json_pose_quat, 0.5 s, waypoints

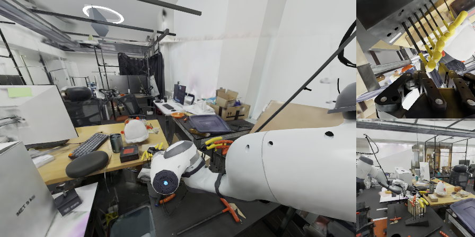R 796 262 164, 82 -42 -38, 57 66 49, 28. Camera 324 529 564, 71 -61 -35, -65 -76 1
{"arm": {"position": [0.796, 0.262, 0.164], "rotation": [0.555, 0.411, 0.723, 0.022], "gripper": 0.028}}

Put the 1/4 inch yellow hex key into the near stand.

{"arm": {"position": [0.797, 0.261, 0.162], "rotation": [0.553, 0.410, 0.726, 0.015]}}
